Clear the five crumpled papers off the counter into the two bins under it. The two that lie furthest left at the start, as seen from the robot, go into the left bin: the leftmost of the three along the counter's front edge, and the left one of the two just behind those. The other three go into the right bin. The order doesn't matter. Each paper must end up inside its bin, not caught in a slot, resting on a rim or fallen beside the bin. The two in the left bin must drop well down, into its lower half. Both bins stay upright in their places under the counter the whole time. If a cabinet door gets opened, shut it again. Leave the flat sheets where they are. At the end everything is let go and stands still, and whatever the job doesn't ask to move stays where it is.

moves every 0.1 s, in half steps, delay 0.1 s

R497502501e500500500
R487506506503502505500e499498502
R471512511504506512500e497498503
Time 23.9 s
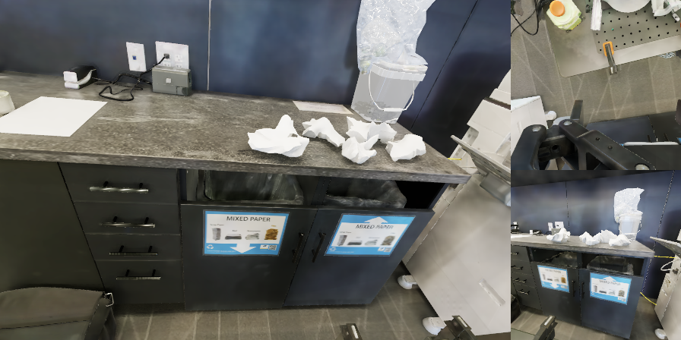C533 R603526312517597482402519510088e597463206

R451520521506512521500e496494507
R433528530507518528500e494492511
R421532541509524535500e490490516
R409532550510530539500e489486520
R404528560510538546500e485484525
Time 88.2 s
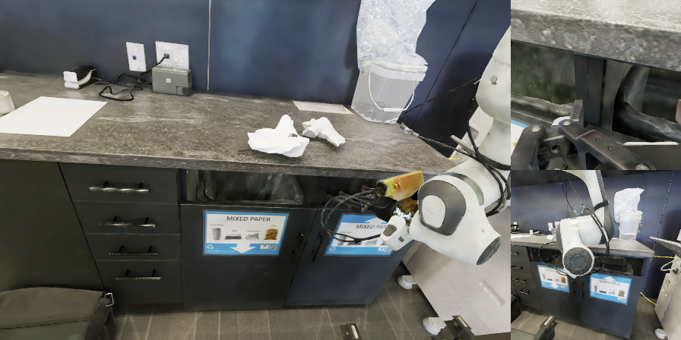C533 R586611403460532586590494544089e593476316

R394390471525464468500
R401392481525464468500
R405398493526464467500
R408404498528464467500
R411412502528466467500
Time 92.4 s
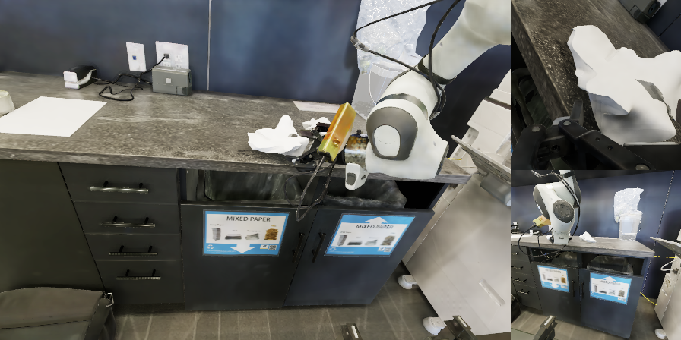C533 R537582411433534566541444571089e583463301

R496502505497506501500
R497502503
hold
hold
R504500501
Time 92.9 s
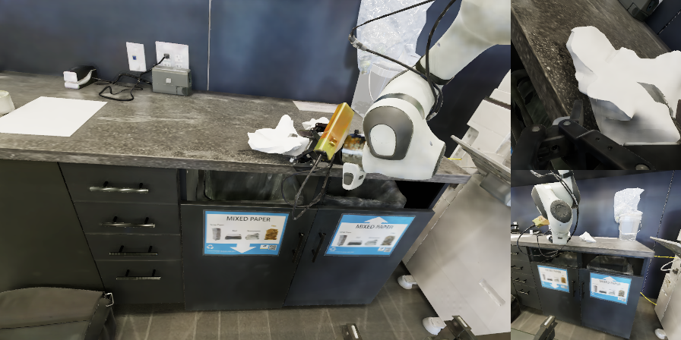C533 R536582411434534567543445571089e583463301

R504500501
hold
hold
hold
hold
R500500500500500500460
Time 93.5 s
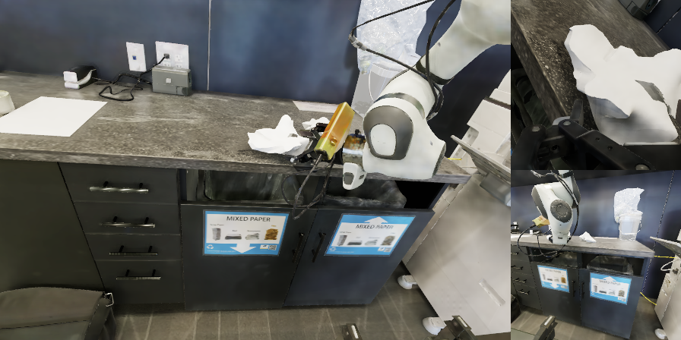C533 R536582411434534567544445571089e582463301

R500500500500500500460
R500500500500500500460
R500500500500500500460
R501500498500500500460
R497504495498498499460
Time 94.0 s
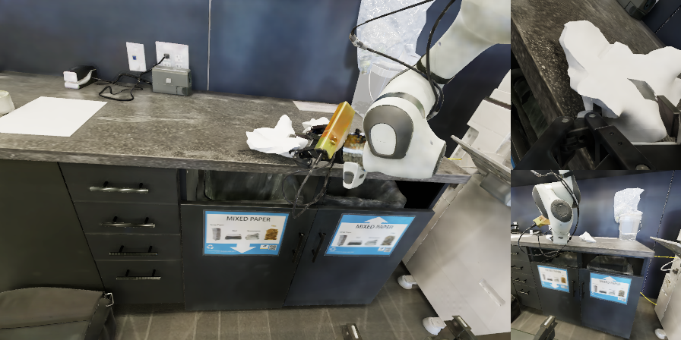C533 R537581412435534568544444570051e582463301

R493508489498498499460
R494508487498498499460
R496508488498498499460
R498508489498498499460
R499508489
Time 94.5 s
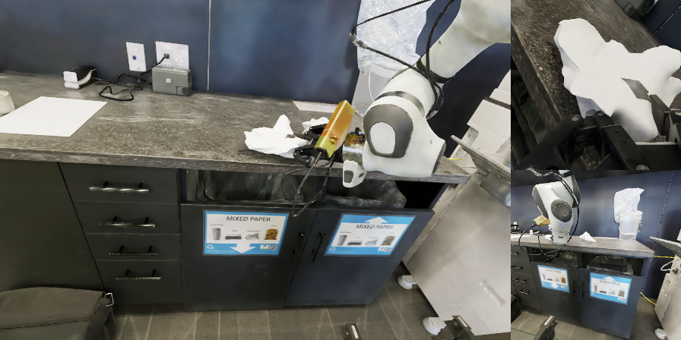C533 R537581412435533568544444570043e582463301

R499508489
R499508489
R499508491
R499508491
R500506494
R502504494
R501504496
R503504497
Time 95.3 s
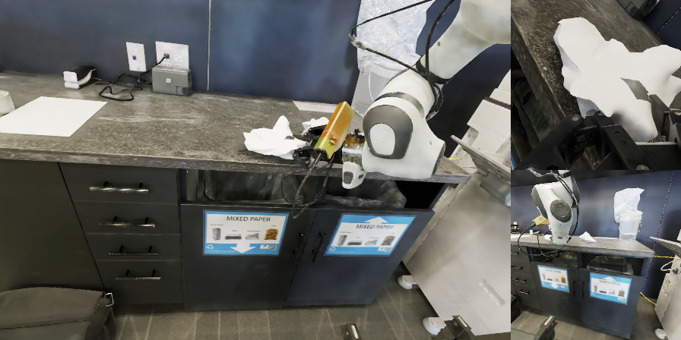C533 R536581412434534567544445571043e582463301

R503502497
hold
hold
hold
hold
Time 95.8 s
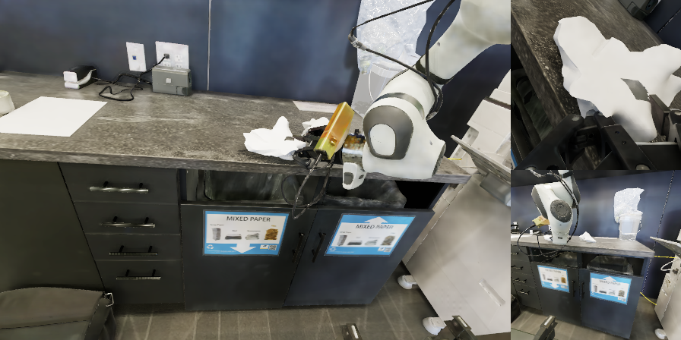C533 R536582411434534567544445571043e582463301

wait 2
R502490501
R502482501
R502464501
R501448503
R501450503
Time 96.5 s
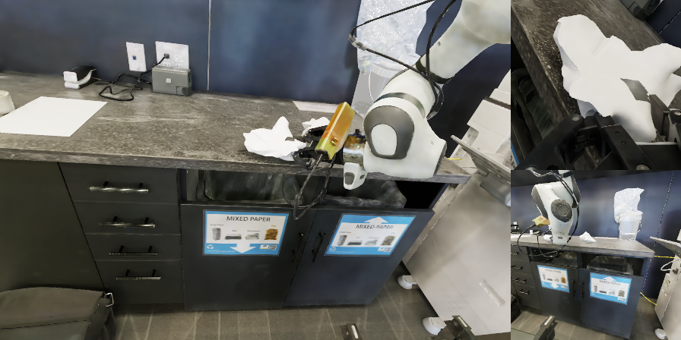C533 R536582411434535566543445572042e583463301

R502450507
R502452513505504504490
R502454518505504504490
R502452520507504504490
R501452522507504504490
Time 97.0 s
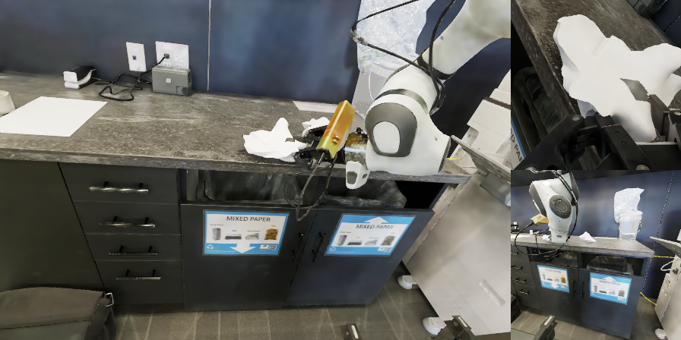C533 R536581409434537565542446573042e583462299

R502456520505504504490
R503468516503504503490
R504484512
R504498508
R503506505
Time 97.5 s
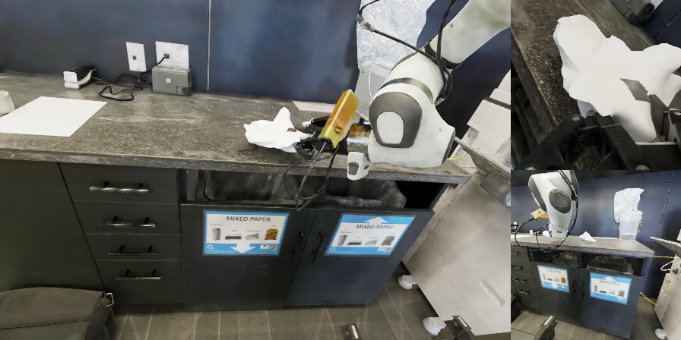C533 R536575410434534567543445572042e584460296

R501508504
R499508504
R499508504
R499508504
R497508503
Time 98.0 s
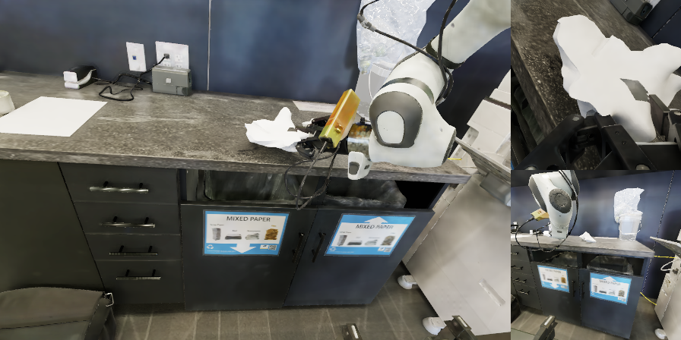C533 R537575411434534567544445571042e584460296

R497506503
R497504503
R498500506
R499498504
R499498504
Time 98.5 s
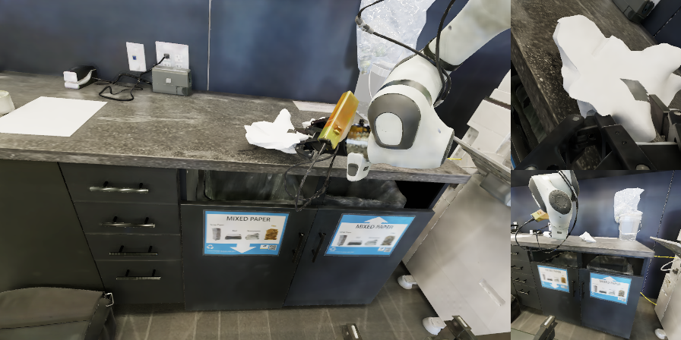C533 R536576411434535567544446571042e584460297

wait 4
R503500473499500504490
R505498449497500509490
R507498418496500513490
R510492396494500519490
R512482384493502521490
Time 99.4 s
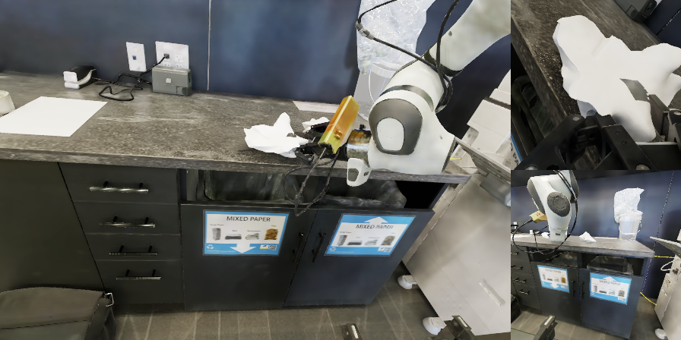C533 R536578407433534566545448572042e584460296

R512474407496502518490
R515470406496502518490
R514470401496500518490
R516474389496500520490
R515476410496502518490
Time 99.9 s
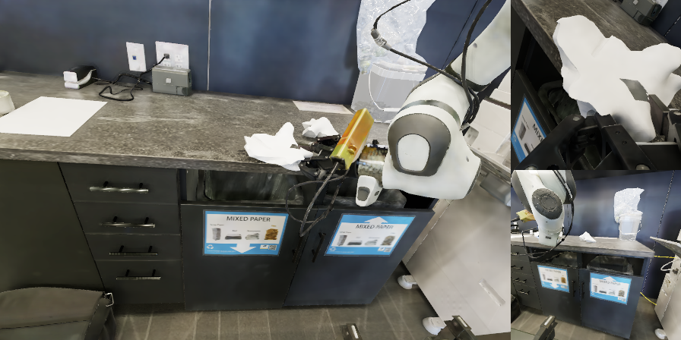C533 R537579392431532565549455574042e587456290

R515482406496502518490
R514486403496502518490
R514492397494500517490
R516508398492502516490
R514522401492502516490
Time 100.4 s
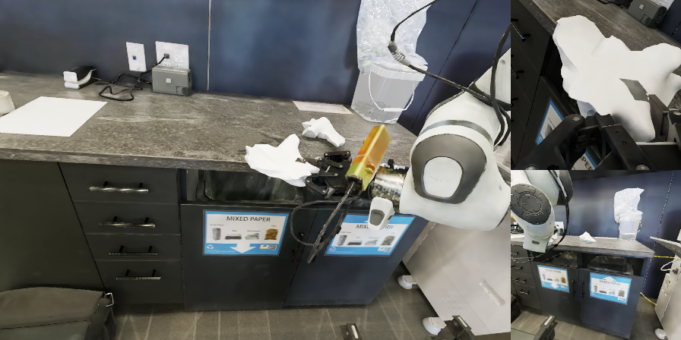C533 R538581377429529564552462576042e589454286

R512518422495502515490
R511536442494504513490
R509558461492506510490
R506558475493504508490
R503572491494506506490
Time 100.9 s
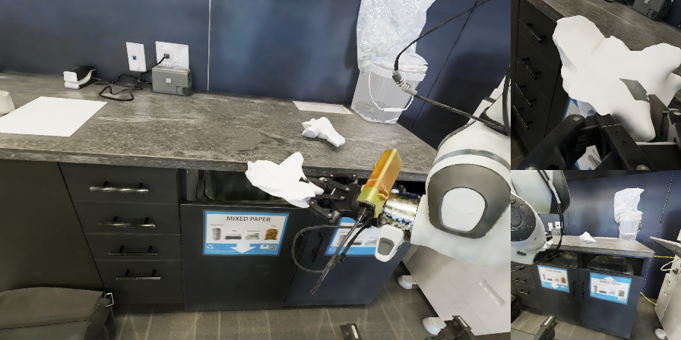C533 R540587366428528564556470577041e588455288

R502582507494506506490
R497588520494506506490
R492592535494506506490
R491594546496506507490
R488594553496508507490
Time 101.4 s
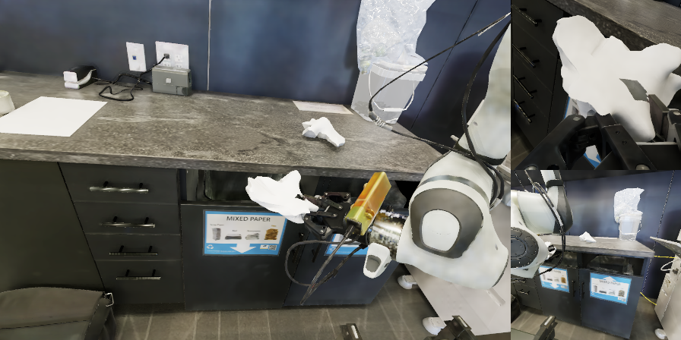C533 R541601368430529566560475576041e584464302

R489570539497506508490
R487562546497506508490e505564565
R487556557497506508490e510562558
R490552568499508508490
R490550581499510508490
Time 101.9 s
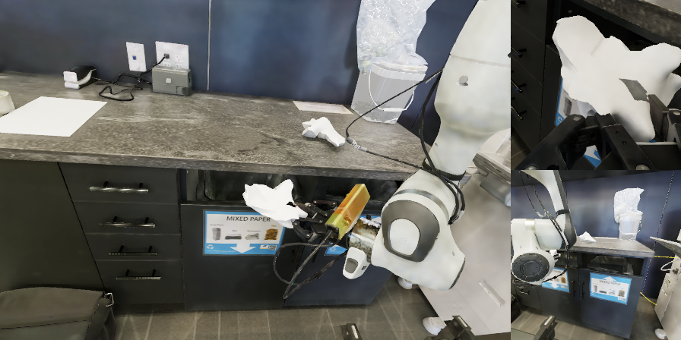C533 R539614378433529568564477573041e580476314

R486548584497510508490
R485538569497508508490
R484532573497506508490
R486526580497506508490e521544532
R488518568497506508490e525534527
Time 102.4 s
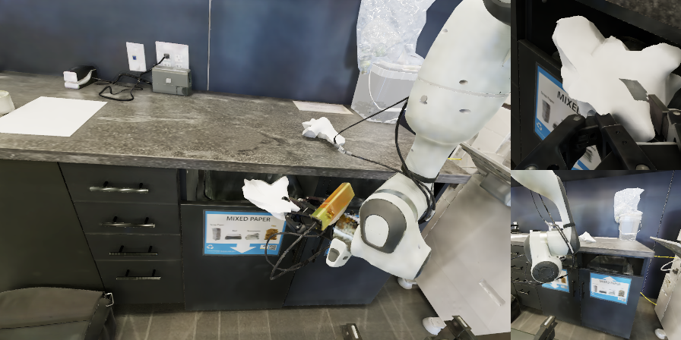C533 R538621392435527571567477570041e579486321

R489516576497508508490
R491514583499508508490
R492512569499508508490
R488514572499506508490
R488516568500508506490e525540525
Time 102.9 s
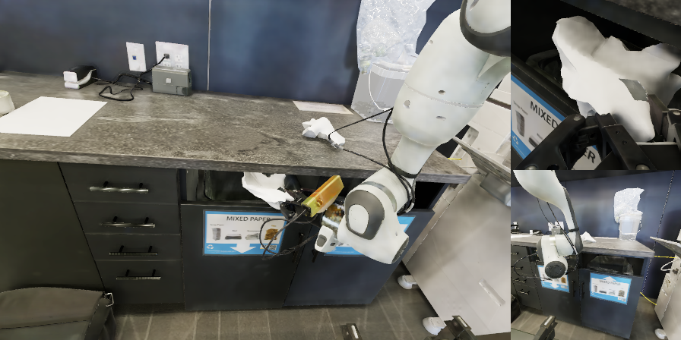C533 R537623404437525574570477567041e580491325

R490514568500508506490e530540525
R493510552500506506490
R497508546501506504490
R497506539501504504490
R494504538501504504490
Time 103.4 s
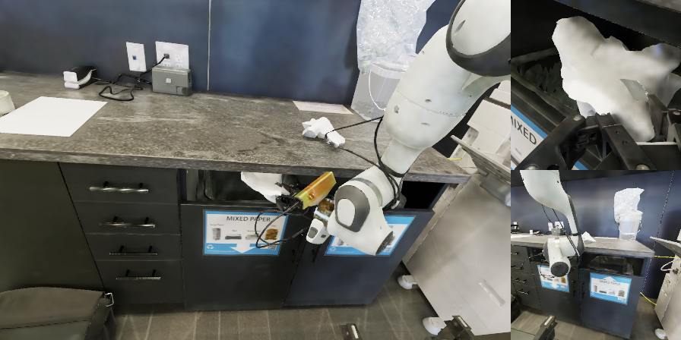C533 R535626415439522576573478565041e582497328

R495502534501504504490e532522513
R496502530501504504490e535520514
R499500529501504504490
R499500527
R498500525501502503490
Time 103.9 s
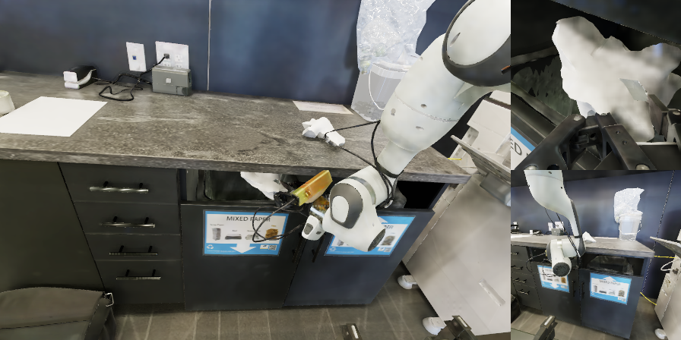C533 R535627420440521578575478563041e584501330

R493498521
R493498515e531510508
R497496509e532506506
R500494506
R501494504
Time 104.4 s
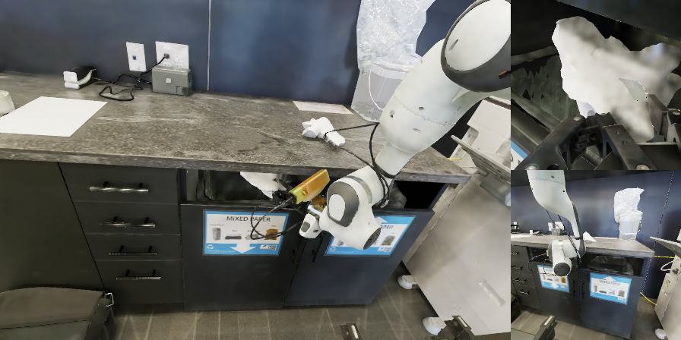C533 R534628423441520578575478562041e585503331

R499492504
R495492503
R496492501
R500496500
hold
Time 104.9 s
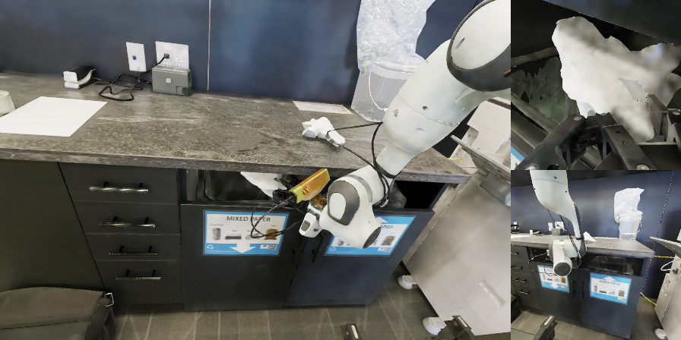C533 R534627424441520578575479562040e588503331

hold
hold
hold
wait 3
R499500497502500501540
R499500497502500501540
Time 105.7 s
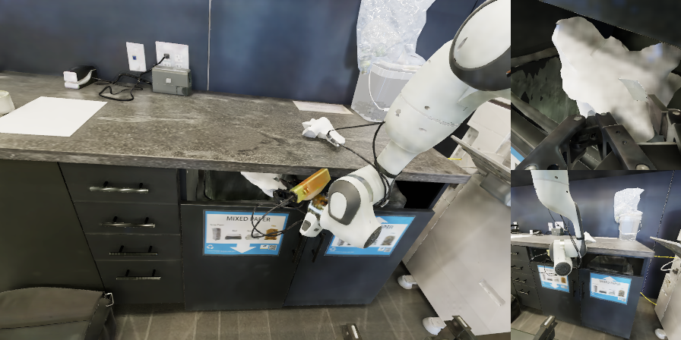C533 R534627424441520578575479562040e588503332

R499500497502500501540
R498498499502500501540
R498498499502500501530
R498498499502500501521
R498498499502500501512
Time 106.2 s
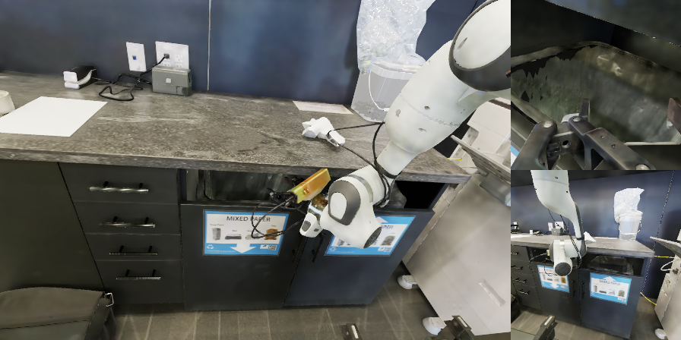C533 R534627424441520578575478562082e588503332

hold
hold
hold
hold
hold
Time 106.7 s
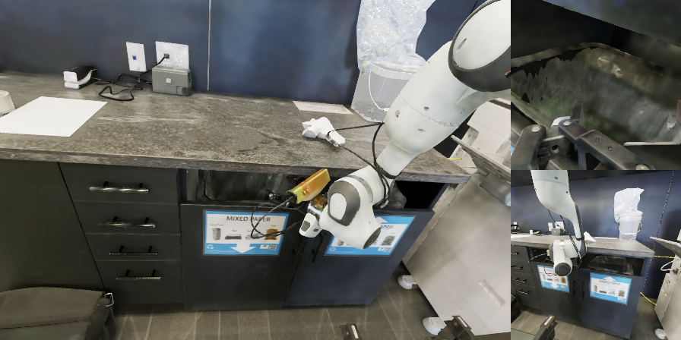C533 R534627424440519578575478562089e588504332

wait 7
R508490477496500501500
R513482454491500501500
R528468436487502502500
R543452424484504503500
R554440421484506505500e545404460
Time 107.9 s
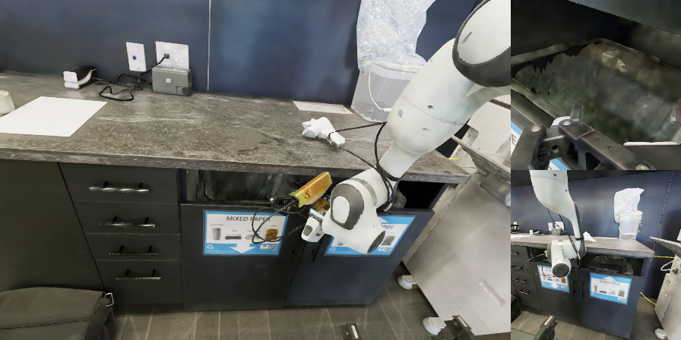C533 R535628418440522577575480563089e589501331

R566430423483508507500e549398453
R571428427481510506500
R571428427481510506500
R549440443485508506500
R557432439482510502500
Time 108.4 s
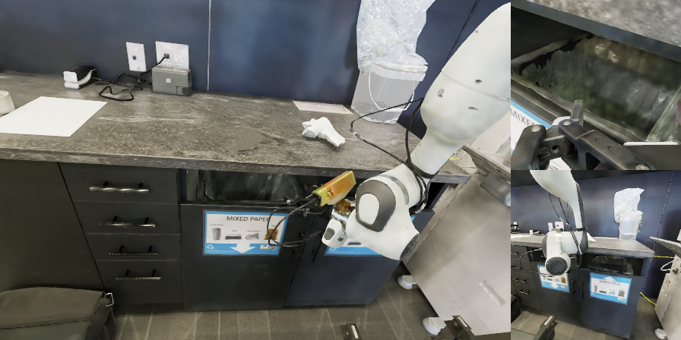C533 R547619407445527579579486560089e595487324

R570422435480512504500
R584400444476516502500
R595380456477520501500
R592368483475520498500
R586364502478520497500
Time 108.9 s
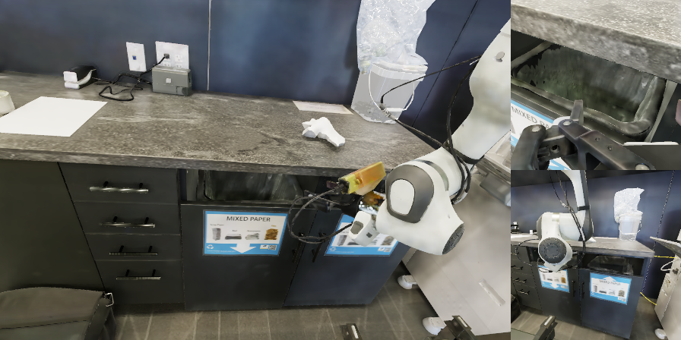C533 R561607400451535580584493554089e598472313

R580376533478520497500
R574394555477518499500
R563422570479516499500
R555444580482514498500
R547464581484512499500
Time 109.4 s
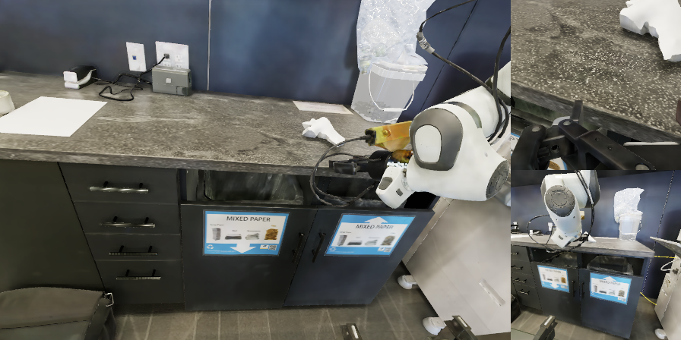C533 R574587408462544581590496544089e598459297

R536482563485508499500
R531490557485508499500
R529498552485508499500
R525500551488508498500
R522500548488508498500
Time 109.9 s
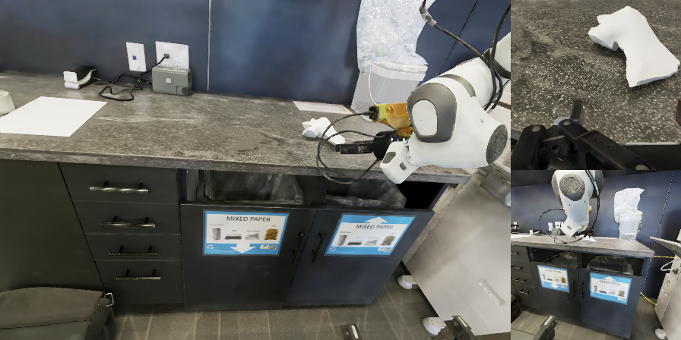C533 R580581418466549580592498540089e598460298

R520500541490506499500
R516500535490504499500
R515500530490504499500
R516500529492504499500
R516500529492506499500
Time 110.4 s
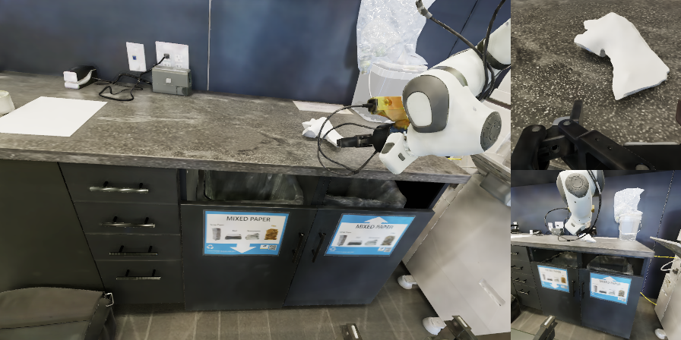C533 R582580423469551580593499537089e599461300

R516500529492506499500
R513502523492504499500
R511502518492504499500
R510504514494502500500
R509504511494502498500
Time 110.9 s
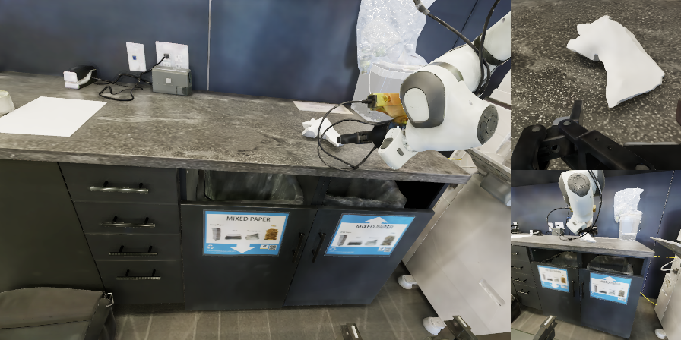C533 R583579426470552580593499536089e599462302

R509504510494502498500
R509502510494502498500
R508502509
R506502508
R503502503
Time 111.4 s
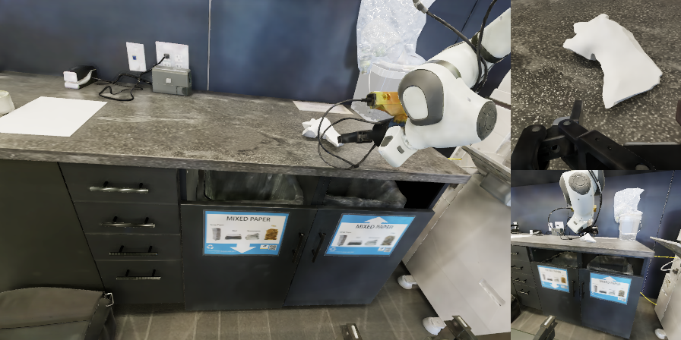C533 R584579427471554579594499535089e599463302

hold
hold
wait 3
R494514523506500502500
R487526544511500504500
R484536560513500506500
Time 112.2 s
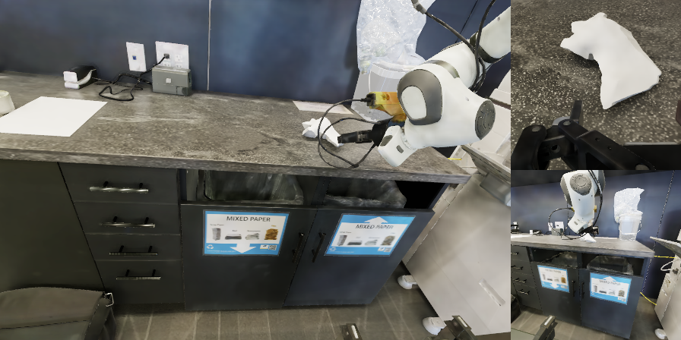C533 R584580428471554579594500535089e599464304

R487536557513500504500
R488534553510500501500
R492526550509502499500
R491518546509502499500
R490512541507502498500
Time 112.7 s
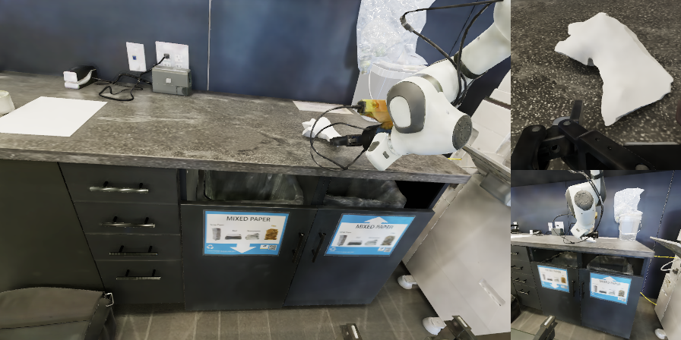C533 R581586436469551580594502535089e600470311

R492510535507500498500
R494510530505500497500
R495510528506500496500
R495510526506500496500
R494510523504500495500
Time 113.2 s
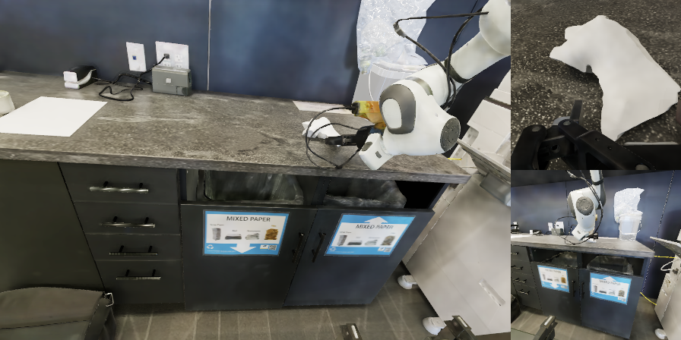C533 R580588440468549581594502535089e600473314

R496508520
R499504515
R501502509
R502502507
R503500505
